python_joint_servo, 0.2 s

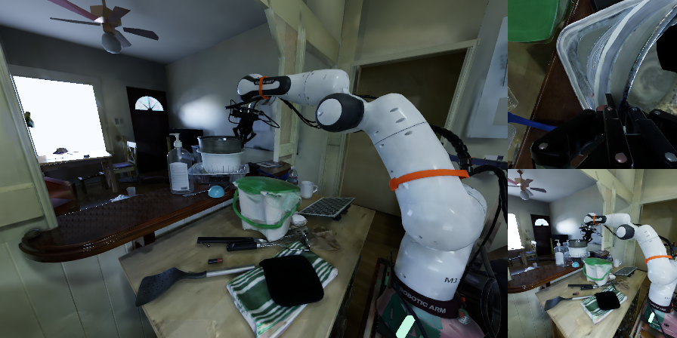R joints -13 35 4 -52 5 98 55, 757 -111 194, 19 9 -98, 89 40 21, 11. Camera 89 545 325, 64 -72 -27, -75 -66 2
arm.servo_j([-0.222, 0.613, 0.063, -0.915, 0.079, 1.710, 0.959])
arm.gripper.move(0.011)

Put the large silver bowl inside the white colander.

arm.servo_j([-0.226, 0.603, 0.066, -0.952, 0.081, 1.741, 0.939])
arm.gripper.move(0.000)
